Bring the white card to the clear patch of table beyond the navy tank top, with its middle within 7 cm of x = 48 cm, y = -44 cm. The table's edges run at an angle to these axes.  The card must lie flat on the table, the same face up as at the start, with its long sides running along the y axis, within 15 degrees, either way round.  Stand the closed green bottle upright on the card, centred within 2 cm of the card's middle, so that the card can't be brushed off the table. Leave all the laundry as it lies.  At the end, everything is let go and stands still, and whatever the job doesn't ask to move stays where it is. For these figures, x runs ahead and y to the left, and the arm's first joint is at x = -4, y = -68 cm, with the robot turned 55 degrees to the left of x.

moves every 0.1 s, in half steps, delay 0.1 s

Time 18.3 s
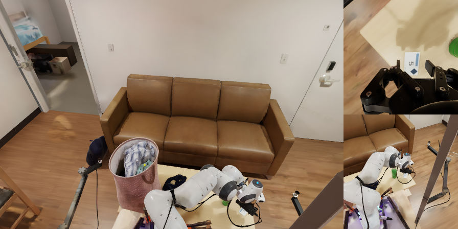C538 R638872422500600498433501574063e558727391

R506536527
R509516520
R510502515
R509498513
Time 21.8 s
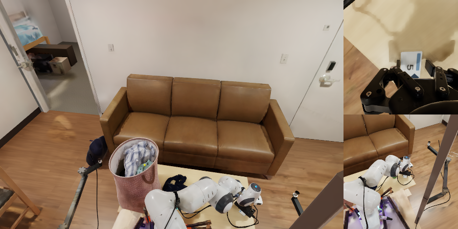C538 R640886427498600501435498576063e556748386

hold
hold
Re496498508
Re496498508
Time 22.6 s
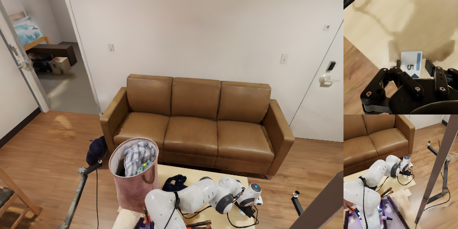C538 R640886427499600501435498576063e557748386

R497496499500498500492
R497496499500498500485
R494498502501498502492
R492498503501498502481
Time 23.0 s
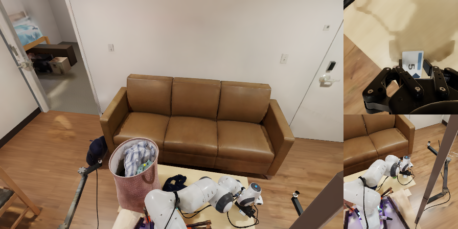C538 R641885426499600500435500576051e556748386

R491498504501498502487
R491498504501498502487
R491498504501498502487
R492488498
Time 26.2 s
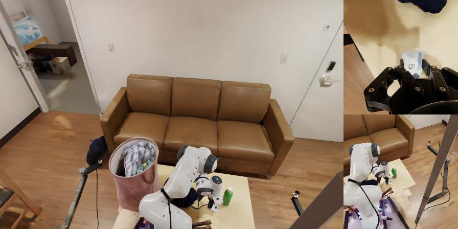C538 R574873431500600498553501585048e531709415

R503528583502584499490
R508536589503582498490
R513542593503580498490
R521550583502558499490
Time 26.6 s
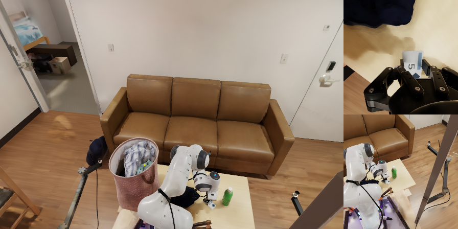C538 R573874439501600498582501557048e522712420

R528556573503536501490
R528556556503520501490
R527554542503510501490
R520542532503506501490
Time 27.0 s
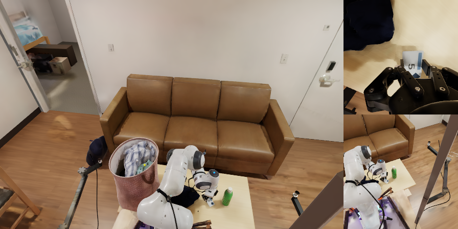C538 R574879446501600498591500540048e518719423

R514530531
R512520531
R512514531
R510512529
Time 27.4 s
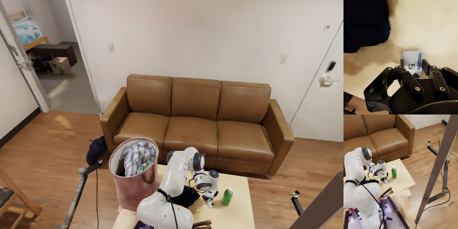C538 R575882446502600497592499540048e518723423

R509512528
R507512524
R507510517
R505506511
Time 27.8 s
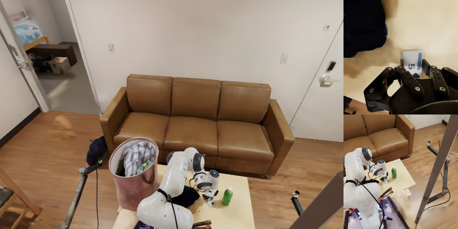C538 R576883449501600499592499538048e518724422

R503504505
hold
hold
R499496498
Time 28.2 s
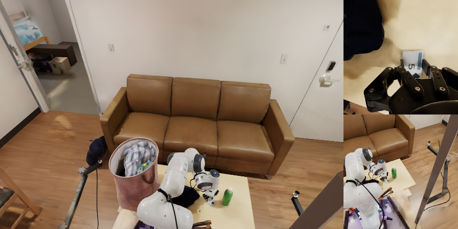C538 R576884450501600499592500538048e519726422

R496496498
R496496498
R496496498
R496496498
R496496498
R496496498
R496496498
R496496498
R496496498
R496496498
R497496499
R498496501
R498496501
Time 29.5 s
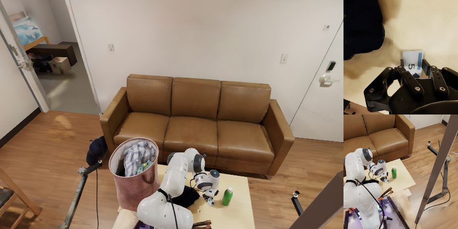C538 R576884450501600499592500538047e519726422

R500496500
hold
hold
hold
hold
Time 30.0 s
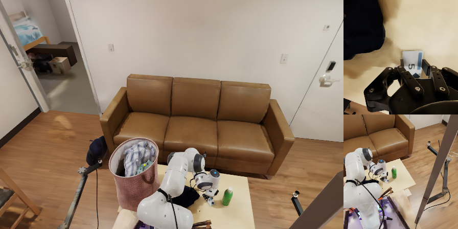C538 R576884450501600499592500538047e519725422

hold
R501504502
R501506502
R501508502
R503512501
R503512501500500500517
R504514499500500500517
R504510499500500500517
R504508499500500500509
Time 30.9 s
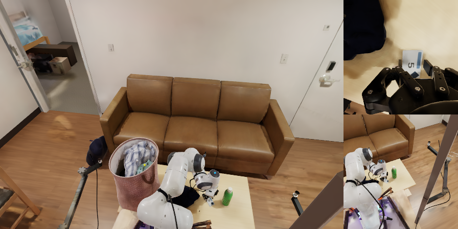C538 R576884450500600499592500538060e519725422

R508486504
R508462509503500501500
R513420508503478501500
R512384504501456502500
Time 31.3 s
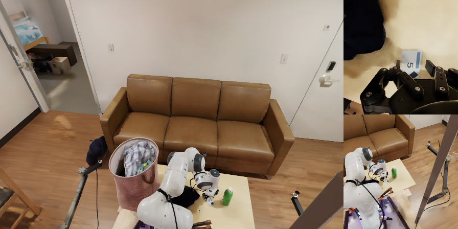C538 R576882450500600499592500539064e519723422

R515364497501432502500
R510358490499420503500
R509366484499414503506
R508376480498412504506
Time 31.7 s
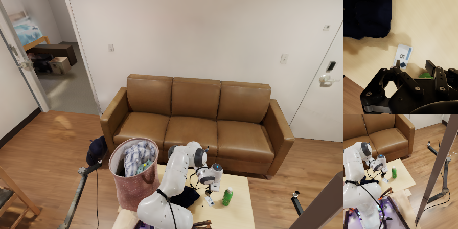C538 R579865452502600500575499566065e520708421

R511386478498412504509
R514392478498412504500
R521396478498410504509
R529398478498410504505
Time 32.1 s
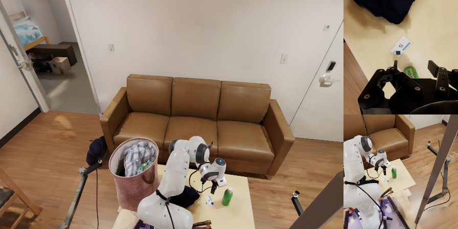C538 R582849451501600501540499592074e521693416

R540400477498410504510
R550400478499410503505
R570408474499412503508
R588416469499414503500
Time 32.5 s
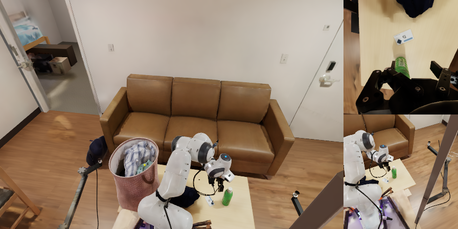C538 R589835449501600500495500600084e524683409

R598440469499430503500
R602464471499448503500
R586488484499468503500
R568506497498482501500
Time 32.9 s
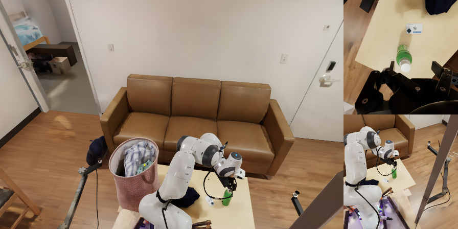C538 R602825443500600501463500593087e530677402

R543514509498490501500
R526520516498494501500
R518522519
R516520516
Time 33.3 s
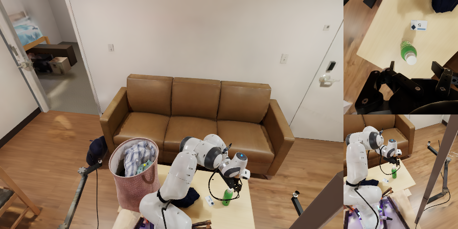C538 R607823441500600501459499591087e533678401

R517518515
R518516512
R518514512
R516510509
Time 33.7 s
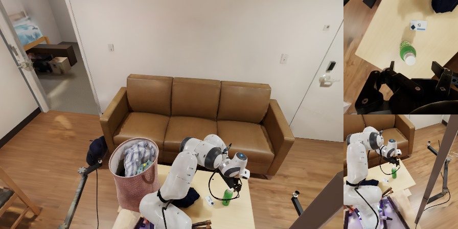C538 R607825442499600500458500591087e533679401

R512504504
R507500503
R502496499
R499494498
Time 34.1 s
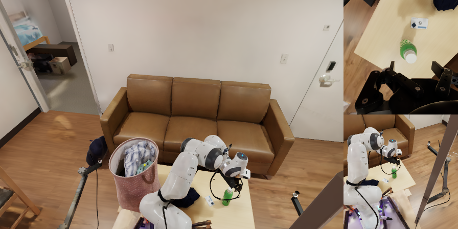C538 R609827443500600500457500590087e534682402

R496494498
R494496499
R494496499
R494496499
R494496499
R494496499
R494496499
R494496499
R494496499
R496496498
R496496498
R496496498
R497498499
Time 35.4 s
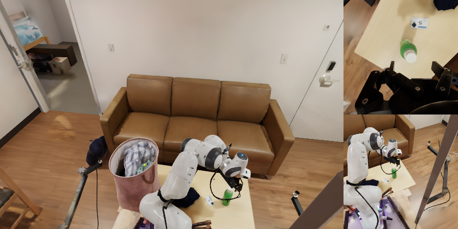C538 R609826443500600500457500590087e534681402

hold
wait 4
R500518500
R499534498
R500558500
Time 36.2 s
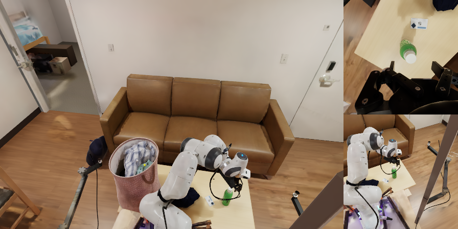C538 R608826443499600500457500591087e534681402

R501578502
R506590505
R514594510
R521586512
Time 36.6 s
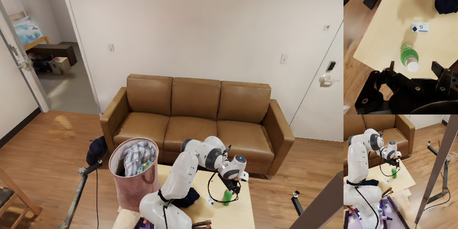C538 R606833441498600498457501590087e535685404

R523580516504498495500
R524568517505498497500
R525560519505500497500
R524550520505500497500
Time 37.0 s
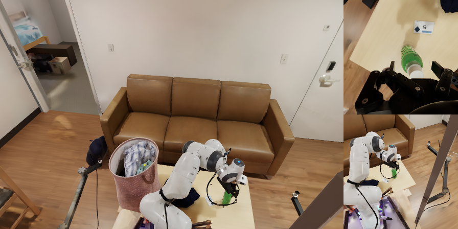C538 R605842441498600498457501590087e537691406

R522544519505500497500
R521536517505500497500
R521532517505500497500
R520528515505500497492
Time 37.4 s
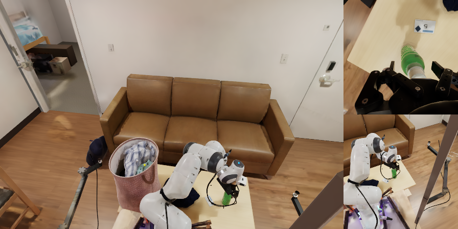C538 R606845441498600498457501590087e538694406

R519526516505500497492
R517524515505500497490
R517522515505500497500
R517522515505500497493
